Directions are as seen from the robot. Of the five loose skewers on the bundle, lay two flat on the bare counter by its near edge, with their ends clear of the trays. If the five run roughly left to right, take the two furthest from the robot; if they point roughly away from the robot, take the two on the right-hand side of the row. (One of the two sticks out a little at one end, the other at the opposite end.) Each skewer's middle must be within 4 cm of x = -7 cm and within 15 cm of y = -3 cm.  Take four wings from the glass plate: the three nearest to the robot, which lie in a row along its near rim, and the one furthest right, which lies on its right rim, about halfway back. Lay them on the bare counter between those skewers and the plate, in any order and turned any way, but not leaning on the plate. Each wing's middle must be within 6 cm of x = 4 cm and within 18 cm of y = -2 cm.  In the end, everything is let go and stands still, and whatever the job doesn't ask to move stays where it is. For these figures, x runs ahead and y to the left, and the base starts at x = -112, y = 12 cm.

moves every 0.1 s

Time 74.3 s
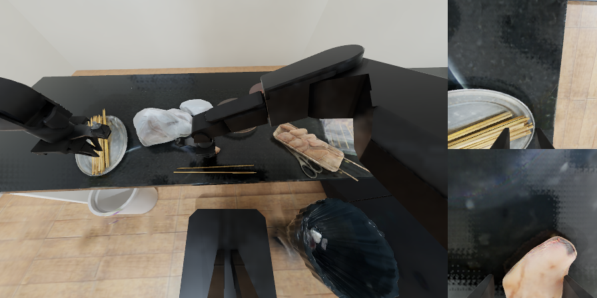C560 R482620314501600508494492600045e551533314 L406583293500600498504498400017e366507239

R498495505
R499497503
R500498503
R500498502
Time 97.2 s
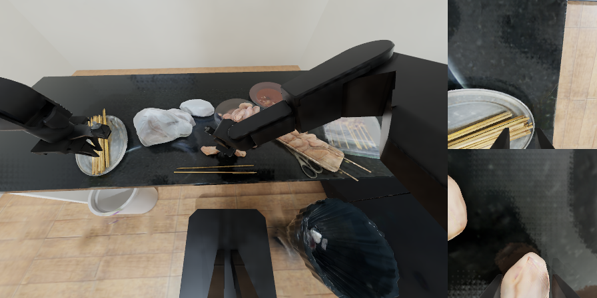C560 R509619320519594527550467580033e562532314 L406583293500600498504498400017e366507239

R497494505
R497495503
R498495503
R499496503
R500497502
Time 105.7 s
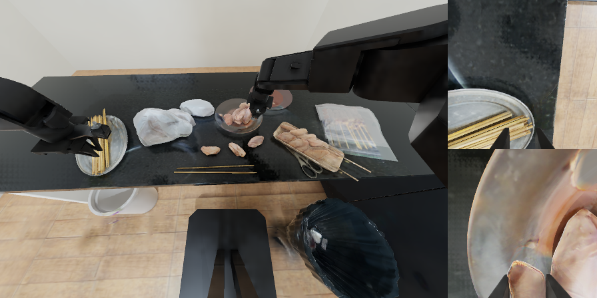C560 R537614361500600501405500532024e573521313 L406583293500600498504498400017e366507239

R500499500500500499490
R499499500500500500495
R500499500501500500495
R500499500500500500495
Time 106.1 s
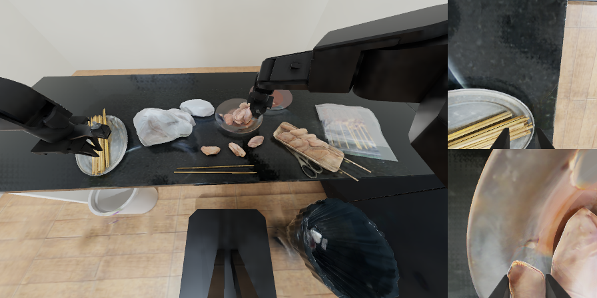C560 R538614361501600501405500532024e573521313 L406583293500600498504498400017e366507239

R498499499500500500505
hold
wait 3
R499496501
R499492503
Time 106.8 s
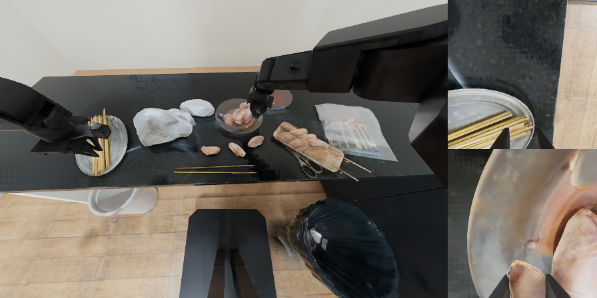C560 R538614361501600501405501532024e573520313 L406583293500600498504498400017e366507239

R502487502
R505480503
R503476502
R506477501
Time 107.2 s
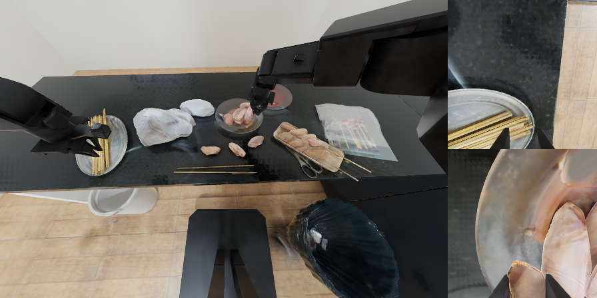C560 R537608360501600501405501532024e575517313 L406583293500600498504498400017e366507239

R505480487501504502500
R503481473501508504500
R500486476500505505500
R497493475500505505500
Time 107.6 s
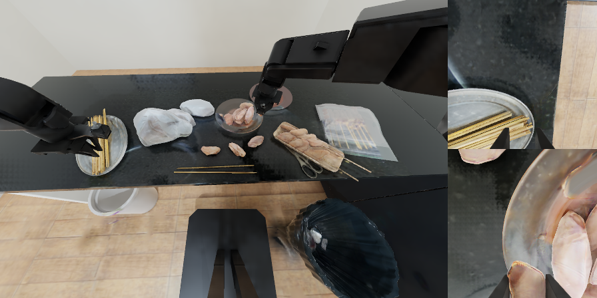C560 R539601353499600503409498541024e586516309 L406583293500600498504498400017e366507239

R498500467501509504500
R497503459500509506500
R498503471499505505500
R496499475500505506500e522523487
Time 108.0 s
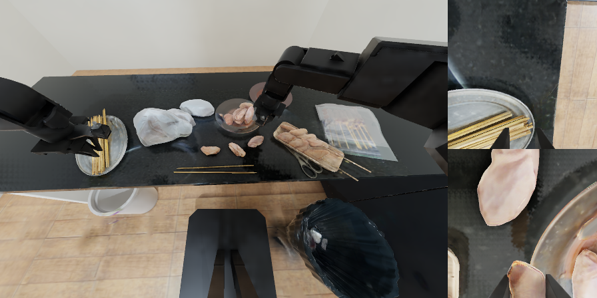C560 R538603339495600503414494552024e597529304 L406583293500600498504498400017e366507239

R499495472502509504500e525531482
R503497469502510505500
R502505475499507505500
R505504479501507503500
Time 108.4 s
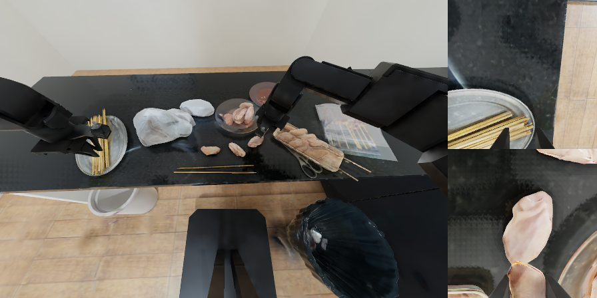C560 R537602327488599504422488562024e605538298 L406583293500600498504498400017e366507239

R504498475503509503500e520479491
R509502464502508501500e523480488
R510499475500504499500
R504512483501504501500
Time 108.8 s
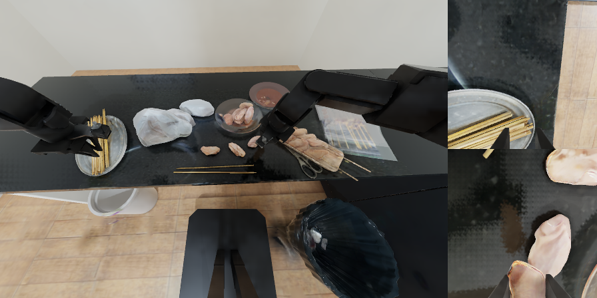C560 R538603318485599508430484570024e611534294 L406583294500600498504498400017e366507239

R501521489501508502500
R505528482499507502500
R505523487500506501500
R504516493500504501500
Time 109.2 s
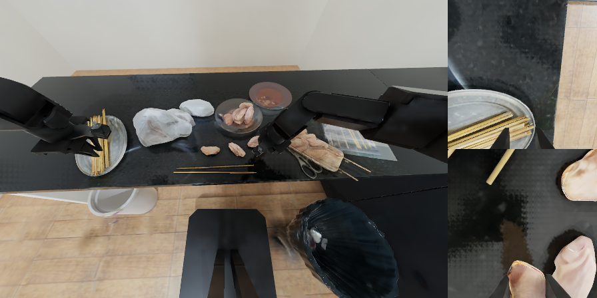C560 R537611313483598509437482575024e613540291 L406583293500600498504498400017e366507239

R503513499
R504512501
R504510503501503500500
R504508504501503500500
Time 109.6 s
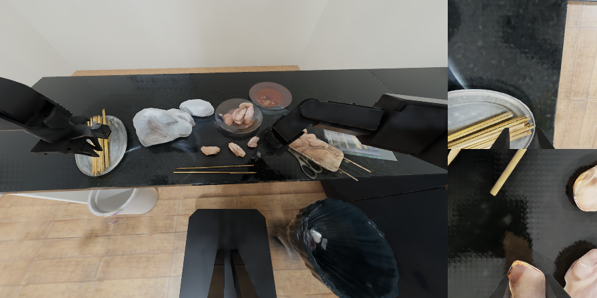C560 R537615312482598510437481576024e613543290 L406583293500600498504498400017e366507239

R504509503
R505509504
R505510505500503499500
R505507506501503499500
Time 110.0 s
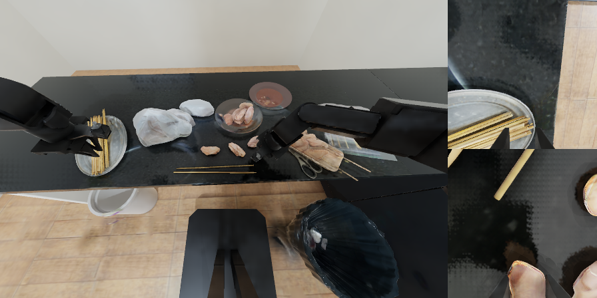C560 R537617311482598509438481576024e613545289 L406583293500600498504498400017e366507239

R504505506501503499514
R503503505500502500509
R503503504500502500505
R504503505
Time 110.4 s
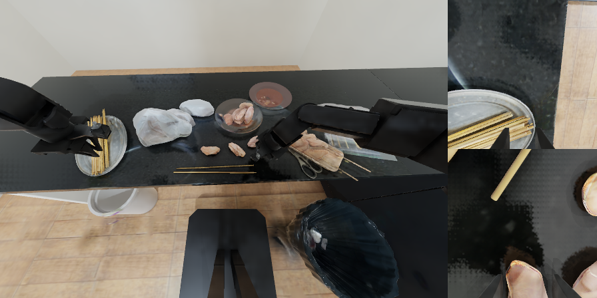C560 R537618312481598509438481576033e613545289 L406583293500600498504498400017e366507239

R504503504
R503502504
R502501503
R501500502
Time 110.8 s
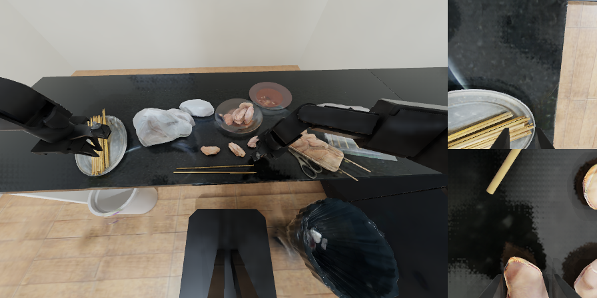C560 R538619313482598510439481577033e613545289 L406583293500600498504498400017e366507239

hold
hold
R501485500
R500469500
R503453500500499499500
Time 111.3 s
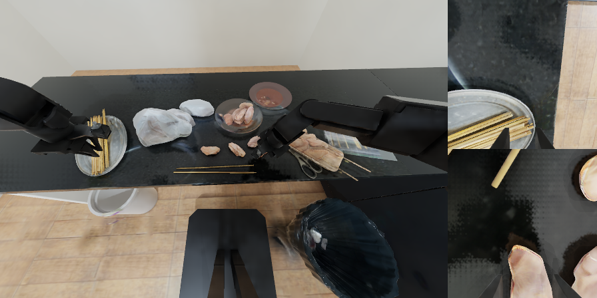C560 R539613312484598508441484579033e615542289 L406583293500600498504498400017e366507239

R506443499501498498500
R518452490501497497500
R530464480499497496500
R534478474497498496500
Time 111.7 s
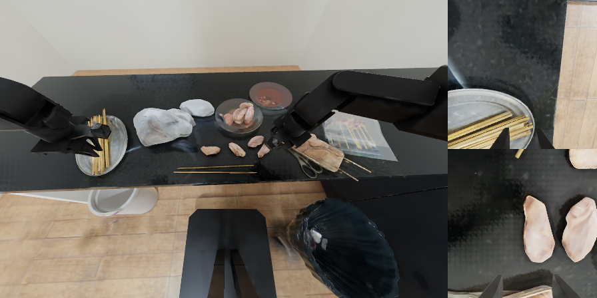C560 R547597309489599508440487579033e621529286 L406583293500600498504498400017e366507239

R532484477499497496500
R526488478498497498500
R526488478498498498500
R527487478498499497500
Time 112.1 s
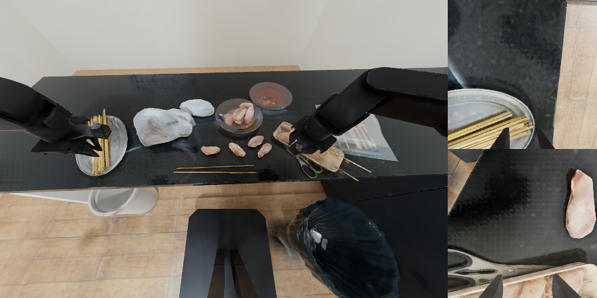C560 R560593302493600505439492579033e629524277 L406583293500600498504498400017e366507239

R526488479499498497500
R526488479499498498500e517490473
R526489478498498498500
R523488481498499499500
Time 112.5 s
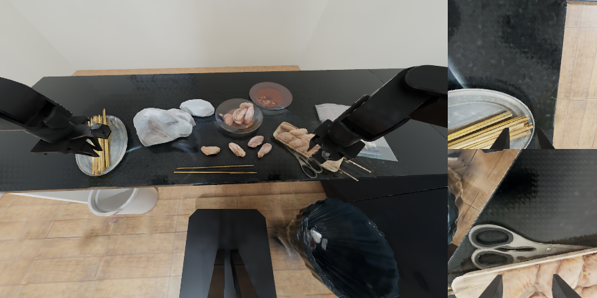C560 R572590295498600503439497579033e635520267 L406583293500600498504498400017e366507239

R513491487
R509491490500499500500
R509491490
R510491490500499499500
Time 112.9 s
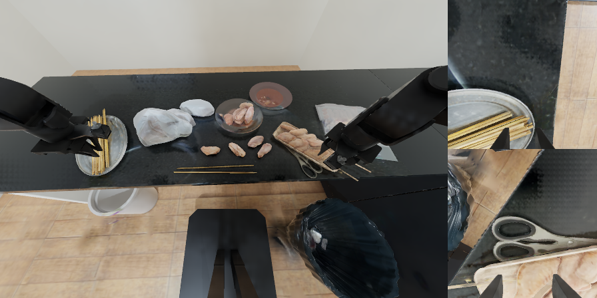C560 R577589292500600501439499579033e638518261 L406583293500600498504498400017e366507239

R508491492
R504492492
R505494491
R504495492
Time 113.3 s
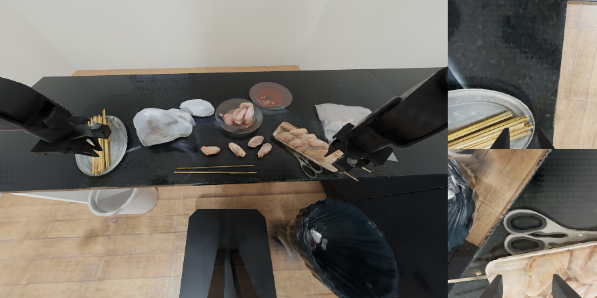C560 R580587290500600500439500579033e640517258 L406583293500600498504498400017e366507239

R503494493500498500500e502490494
R504495493e502490495
R504495495
R502497494
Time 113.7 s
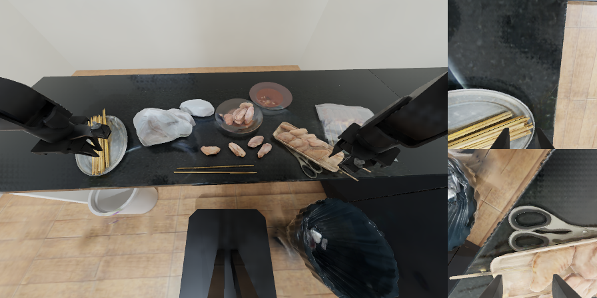C560 R582586289500600501439500579033e640515256 L406583293500600498504498400017e366507239

R499497495
R499497496
R499497496
R499497496
R499498497
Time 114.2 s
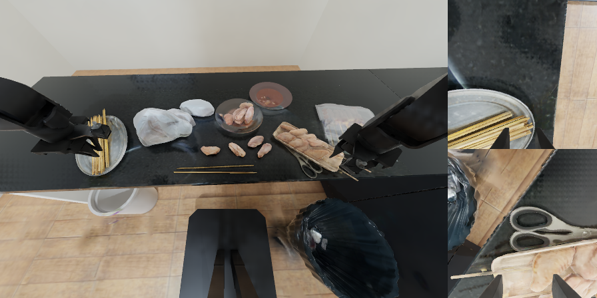C560 R582586288500600501438499579033e640515255 L406583293500600498504498400017e366507239

R499499498
hold
hold
hold
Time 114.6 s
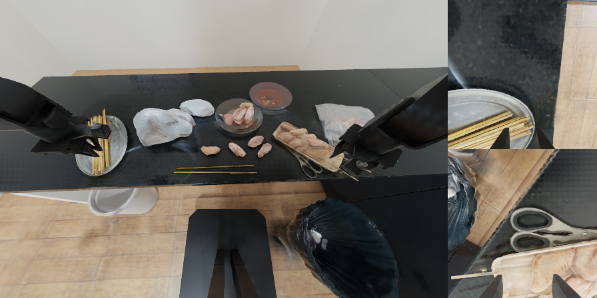C560 R582586288500600501438500578033e640514255 L406583293500600498504498400017e366507239

hold
hold
hold
hold
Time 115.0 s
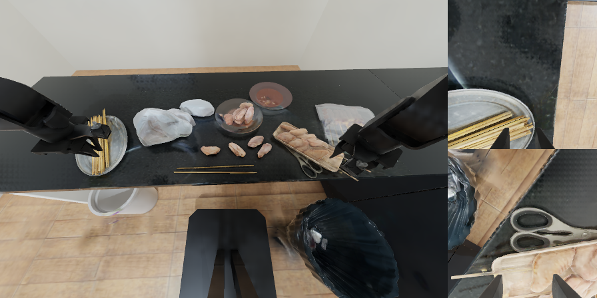C560 R582586288500600501438500578033e640514255 L406583293500600498504498400017e366507239

hold
hold
hold
hold
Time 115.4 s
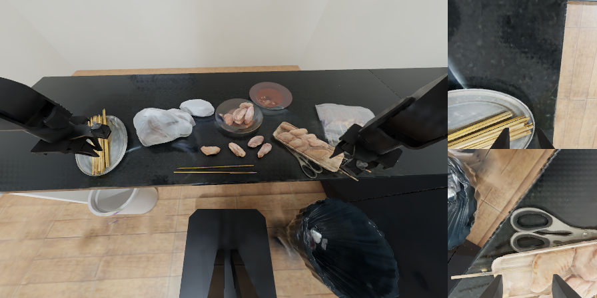C560 R582586288500600501438500578033e640514255 L406583293500600498504498400017e366507239

done
